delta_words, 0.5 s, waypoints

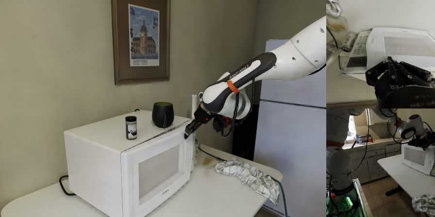R 106 326 878, -48 82 32, -57 -2 -82, 0. Camera 602, 0 22 98, 100 -1 0

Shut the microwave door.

R left 25 down 3 away 19 tipaway 1 cw 1 open 1
